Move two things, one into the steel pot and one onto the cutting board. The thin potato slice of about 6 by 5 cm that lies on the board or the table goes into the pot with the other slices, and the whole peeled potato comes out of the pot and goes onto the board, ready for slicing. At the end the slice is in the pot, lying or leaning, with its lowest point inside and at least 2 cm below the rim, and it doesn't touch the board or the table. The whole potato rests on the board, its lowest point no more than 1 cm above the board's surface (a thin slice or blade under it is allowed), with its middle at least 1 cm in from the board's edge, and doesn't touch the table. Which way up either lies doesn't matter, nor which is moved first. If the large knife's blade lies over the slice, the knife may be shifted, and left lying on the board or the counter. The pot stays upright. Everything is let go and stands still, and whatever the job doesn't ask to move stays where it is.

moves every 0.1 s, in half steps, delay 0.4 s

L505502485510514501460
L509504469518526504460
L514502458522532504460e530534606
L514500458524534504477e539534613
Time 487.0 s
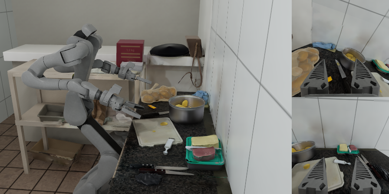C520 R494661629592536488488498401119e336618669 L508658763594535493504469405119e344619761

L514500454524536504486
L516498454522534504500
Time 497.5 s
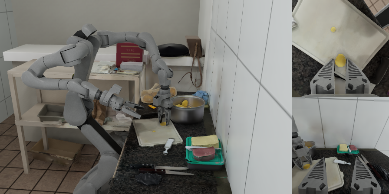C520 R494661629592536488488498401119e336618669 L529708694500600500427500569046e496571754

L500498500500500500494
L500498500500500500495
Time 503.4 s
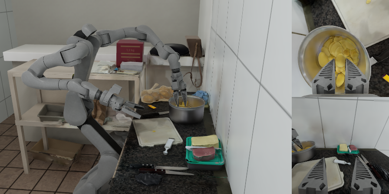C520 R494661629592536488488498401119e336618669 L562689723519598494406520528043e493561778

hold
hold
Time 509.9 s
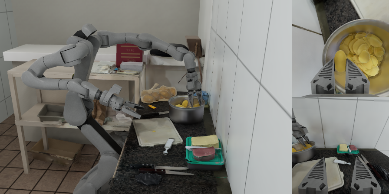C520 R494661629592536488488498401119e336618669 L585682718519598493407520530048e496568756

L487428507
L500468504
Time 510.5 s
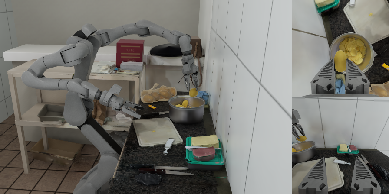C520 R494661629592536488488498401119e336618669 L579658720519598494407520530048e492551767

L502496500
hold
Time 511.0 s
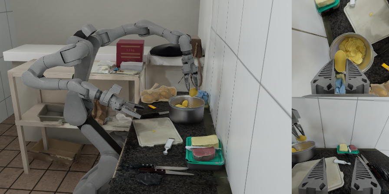C520 R494661629592536488488498401119e336618669 L579658720520598494407521530048e491550767

L473498487504500502500
L445498475508500501500
L433500468510502501500
L435500470510502501500
L435500470510502503500
L437500470510502501500e487470467
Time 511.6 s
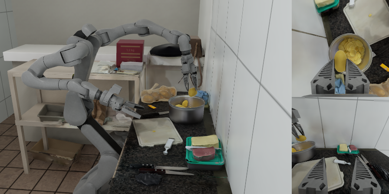C520 R494661629592536488488498401119e336618669 L573657717519598496406519529048e491548767

L435500468510502501500e486470461
L439496470512502501500
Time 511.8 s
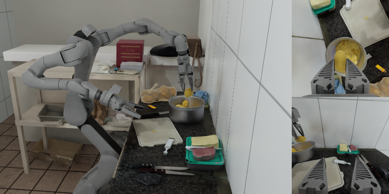C520 R494661629592536488488498401119e336618669 L565657713518598500406517531048e490546766

L439498470512502501500
L434500466512504501500
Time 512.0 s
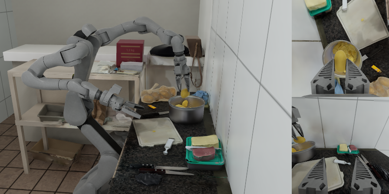C520 R494661629592536488488498401119e336618669 L560658711516599502406515531048e489543764

L431500466510504501500
L433500468510502503500
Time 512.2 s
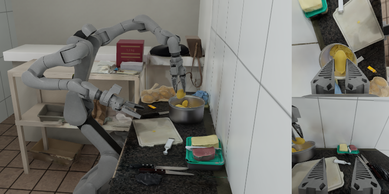C520 R494661629592536488488498401119e336618669 L552658708516598507406513532048e487541759

L437508470510502501500
L435514468512502501500e482490439
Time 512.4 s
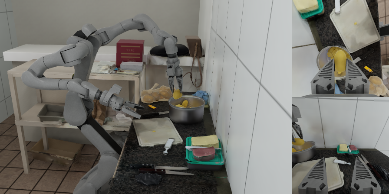C520 R494661629592536488488498401119e336618669 L545658704515598510406511533048e486539755

L435518468512502503500e480492436
L449530473512504501500
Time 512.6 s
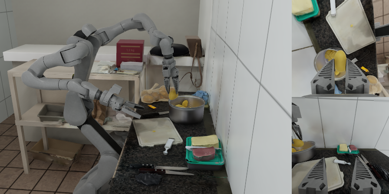C520 R494661629592536488488498401119e336618669 L539658701514598514406509534048e485538751

L456546476510502501500
L452556476510502501500
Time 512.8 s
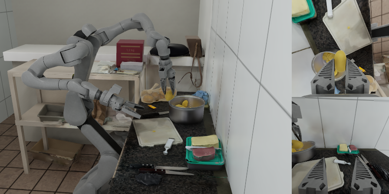C520 R494661629592536488488498401119e336618669 L533659699513598516406507534048e484538747

L464566483510502503500e490534439
L477574488510502503500e490542437
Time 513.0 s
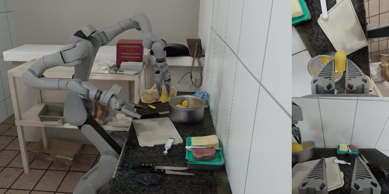C520 R494661629592536488488498401119e336618669 L528661696513597520406505535048e483539741

L487574489510504501500
L487578491508504503500
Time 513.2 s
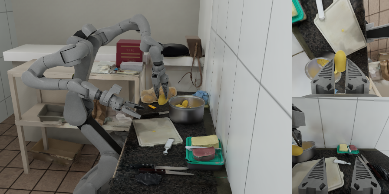C520 R494661629592536488488498401119e336618669 L522668694512596524406503535048e482542734

L496576496506502501500
L500566498
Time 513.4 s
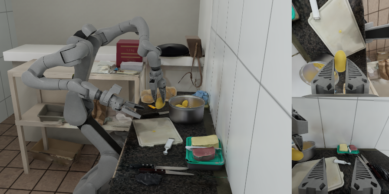C520 R494661629592536488488498401119e336618669 L521674693512595528406501535048e481547729

L500546498
L504538500
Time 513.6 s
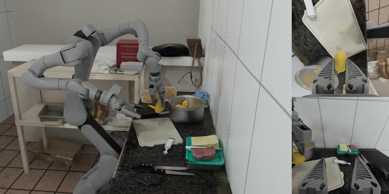C520 R494661629592536488488498401119e336618669 L519681693511595530406499535048e481552725

L506534499
L506532501
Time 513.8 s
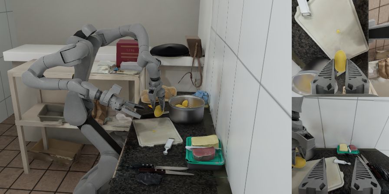C520 R494661629592536488488498401119e336618669 L519687693510595531407499536048e482556723

L506526501
L506520499
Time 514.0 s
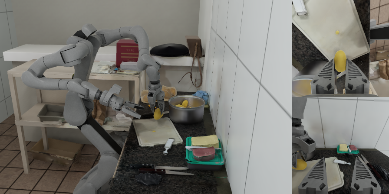C520 R494661629592536488488498401119e336618669 L519689693510595531407499536048e482558723

L506518499
L506516499
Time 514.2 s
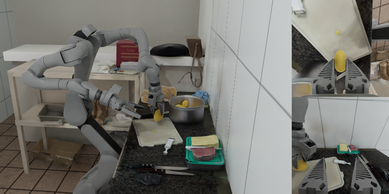C520 R494661629592536488488498401119e336618669 L519693693510595531406498535048e483560722

L506516499
L508514499
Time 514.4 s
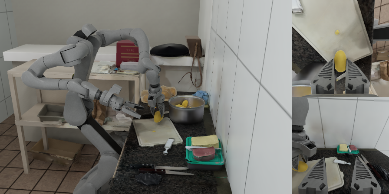C520 R494661629592536488488498401119e336618669 L519694693510595531406498535048e483561722

L508516499
L506514499
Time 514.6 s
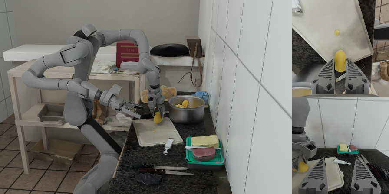C520 R494661629592536488488498401119e336618669 L519695693510595531406498535048e483562722

L506508499
L506504499
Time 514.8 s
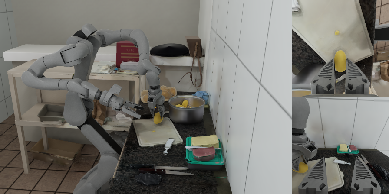C520 R494661629592536488488498401119e336618669 L519696693510594531406498535048e483563721

L506504499
L506504499
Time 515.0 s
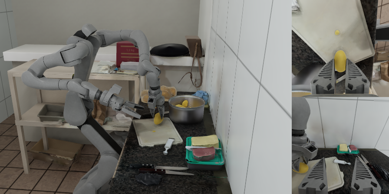C520 R494661629592536488488498401119e336618669 L519697693510595531406499535048e483564721

L506504499
L504502498
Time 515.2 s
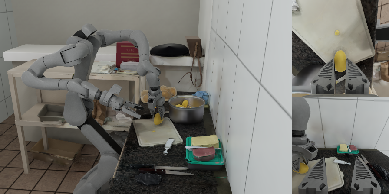C520 R494661629592536488488498401119e336618669 L519697693510594531406499535048e483564721

hold
hold
hold
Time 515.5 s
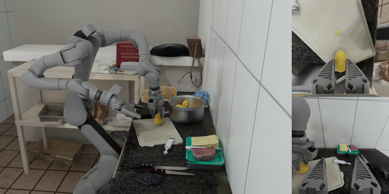C520 R494661629592536488488498401119e336618669 L519698693511594531407499536048e483564721

hold
L502500500500500500540
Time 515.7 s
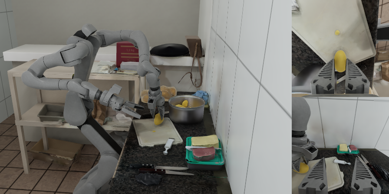C520 R494661629592536488488498401119e336618669 L519698693511594531407499536048e483564721

L502500500500500500540
L498500500500500502528
L498500500502500502507
hold
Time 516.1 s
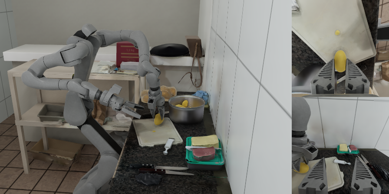C520 R494661629592536488488498401119e336618669 L520698693511594531407499536062e483564721

hold
hold
